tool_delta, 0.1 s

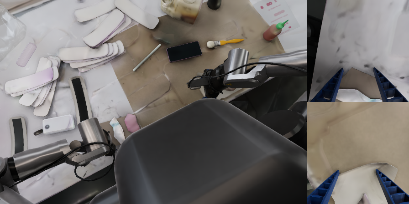R 236 892 213, -16 99 -2, -15 0 99, 79. L -213 893 -40, -11 99 -12, -75 0 66, 63. Camera 905, 0 99 17, 100 0 0

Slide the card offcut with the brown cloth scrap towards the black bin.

R461500494500499503501 L500500500500500500501
